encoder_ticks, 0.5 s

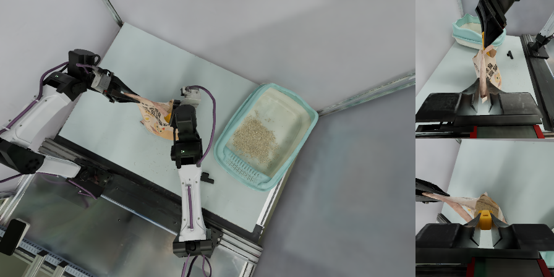R joints 30 109 101 -30 -14 22, 422 7 242, 54 60 -59, 42 -80 -42, 21. L joints 2 103 85 -35 77 51, 402 166 252, 18 -97 -17, -98 -19 1, 15. Camera 313 -176 907, 11 4 -99, 44 -90 1
2393,3288,3200,1710,1889,2293,21,2071,3216,3014,1653,2923,2627,15

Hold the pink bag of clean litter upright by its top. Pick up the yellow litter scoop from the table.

2420,3273,3165,1742,1968,2361,0,2072,3216,3014,1655,2918,2627,0
